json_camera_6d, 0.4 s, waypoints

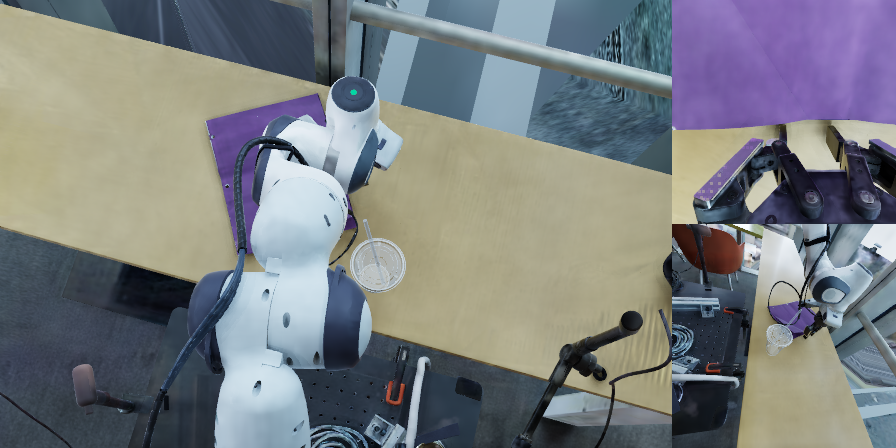R 29 -110 1499, 0 26 96, -26 -93 25, 48. Camera 1422, 0 -27 -96
{"arm": {"position": [0.029, -0.110, 1.499], "rotation": [-0.964, 0.256, -0.068, -0.265, -0.930, 0.255], "gripper": 0.048}}

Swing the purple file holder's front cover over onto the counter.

{"arm": {"position": [0.013, -0.096, 1.488], "rotation": [-0.967, 0.243, -0.075, -0.254, -0.929, 0.269], "gripper": 0.049}}
